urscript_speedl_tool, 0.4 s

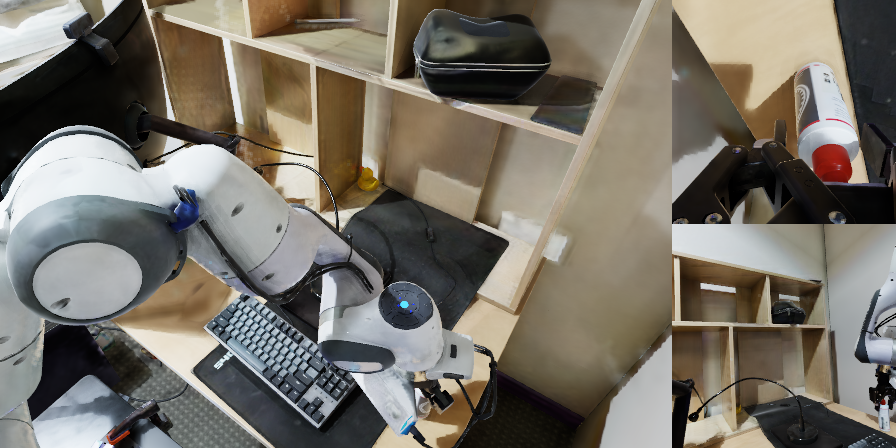R 169 797 405, 23 96 15, -52 0 85, 59. Camera 886, 0 68 74, 100 0 0

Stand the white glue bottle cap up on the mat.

speedl(in_tool([-0.003, -0.002, 0.001, 0.01, 0.00, 0.00]), a=5)
rq_move(253)
